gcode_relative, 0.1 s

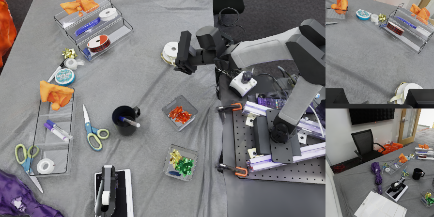R 372 -240 112, 81 -23 -54, -11 -96 25, 32. Camera 393 339 886, 3 -45 -89, -100 -7 1

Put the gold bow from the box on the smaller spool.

G91 G1 X-0.6 Y13.1 Z0.9 A-1.0 B0.9 C2.5 S29.1
